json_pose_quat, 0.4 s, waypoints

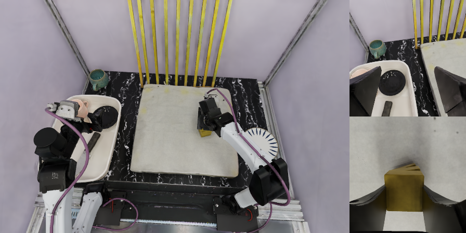R 348 -157 151, 58 0 -82, 1 -100 1, 48. L 259 307 390, 99 -12 -2, -12 -99 -6, 87. Camera -88 -7 985, 49 1 -87, 5 -100 2
{"right": {"position": [0.348, -0.157, 0.151], "rotation": [0.001, 0.953, 0.006, 0.303], "gripper": 0.048}, "left": {"position": [0.259, 0.307, 0.390], "rotation": [0.022, 0.712, -0.063, 0.699], "gripper": 0.087}}

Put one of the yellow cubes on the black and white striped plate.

{"right": {"position": [0.347, -0.175, 0.199], "rotation": [0.002, 0.953, 0.000, 0.303], "gripper": 0.045}}
